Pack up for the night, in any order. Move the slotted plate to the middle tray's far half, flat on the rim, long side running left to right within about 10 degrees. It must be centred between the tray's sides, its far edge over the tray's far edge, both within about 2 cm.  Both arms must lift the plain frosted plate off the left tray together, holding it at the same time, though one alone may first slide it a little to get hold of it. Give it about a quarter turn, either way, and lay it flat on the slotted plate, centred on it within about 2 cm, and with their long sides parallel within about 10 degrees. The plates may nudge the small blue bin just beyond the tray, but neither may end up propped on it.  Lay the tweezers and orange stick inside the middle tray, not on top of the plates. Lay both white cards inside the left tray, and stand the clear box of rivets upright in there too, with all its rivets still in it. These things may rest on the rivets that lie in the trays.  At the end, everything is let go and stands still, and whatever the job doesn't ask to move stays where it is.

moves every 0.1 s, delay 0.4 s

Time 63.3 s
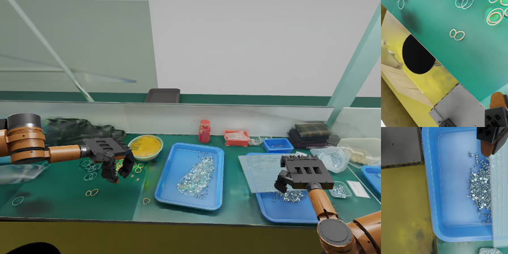C537 R609669371500600503427502431111e664609302 L422657371496592460508540591048e320573321 E500537

R566505498497496499500e530453480
R566505498497497499500e522456482
R556504498498498499500
R546503498498497498500
R535503499498498499500
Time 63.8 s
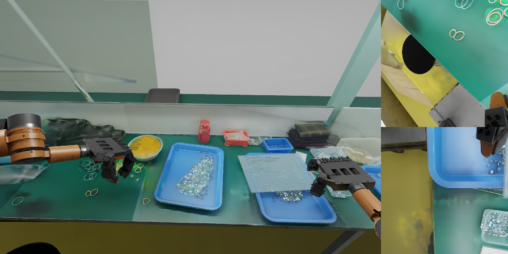C537 R640672370499600498432497426111e686588293 L422657371496592460508540591048e320573321 E500537

R528502499
R514501499
R503501500
hold
hold
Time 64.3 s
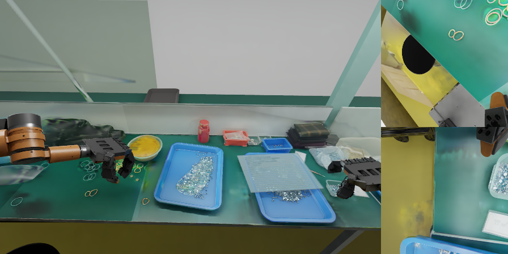C537 R666674369499600494436494424111e692572288 L422657371496592460508540591048e320573321 E500537

hold
R499505499
R498511499499501500500
R497515500
R497518500500502500500
R498515500
R498512500
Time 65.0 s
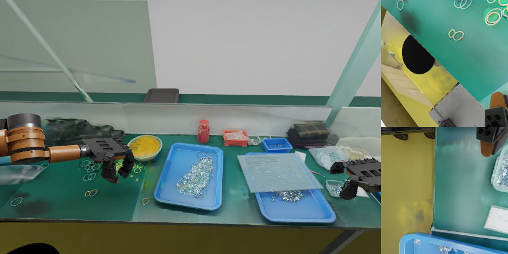C537 R667676369499600493435495424111e692573288 L422657371496592460508540591049e320573321 E500537

R500506500500500500480
R500502500500500500480
R500501500500500500483
R500501500500500500483
R500501500500500500491
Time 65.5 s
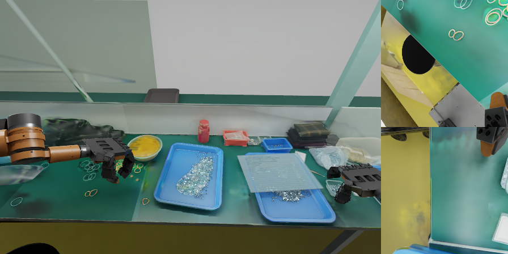C537 R666683369499600493434494425101e691580289 L422657371496592460508540591049e320573321 E500537

hold
hold
hold
hold
hold
